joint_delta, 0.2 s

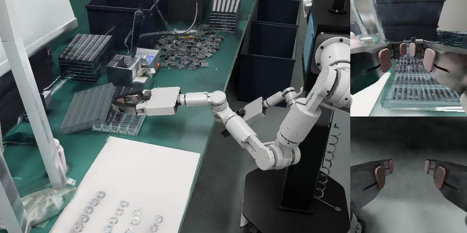R joints 77 -105 105 58 -59 8 -144, 410 -438 -418, 74 0 -67, 0 -100 0, 101. L joints -107 -93 142 -83 61 56 -76, 854 201 122, 98 3 -18, 2 -100 -3, 21. Torso joints 189. Base. Camera 300 1678 1165, 16 -80 -58, -98 -19 0

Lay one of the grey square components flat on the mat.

L500498503498500505502499 B500500500
